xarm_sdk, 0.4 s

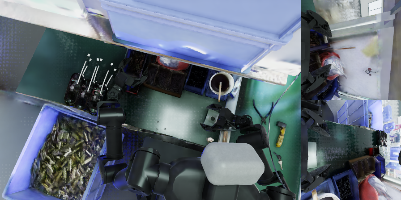R 339 -2 95, 9 70 -71, 99 -14 0, 92. L 498 394 231, 94 -28 -22, -29 -95 -6, 92. Camera 77 228 1367, 21 5 -98, 27 -96 0
right.set_servo_cartesian([338.7, -1.8, 94.7, -179.7, -44.8, 82.0])
right.set_gripper_position(850)
left.set_servo_cartesian([498.0, 394.3, 230.6, -165.9, -76.9, -30.9])
left.set_gripper_position(850)

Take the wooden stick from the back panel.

right.set_servo_cartesian([338.5, -1.8, 94.6, -179.7, -44.8, 82.0])
left.set_servo_cartesian([590.6, 356.8, 226.6, -171.6, -83.7, -18.9])
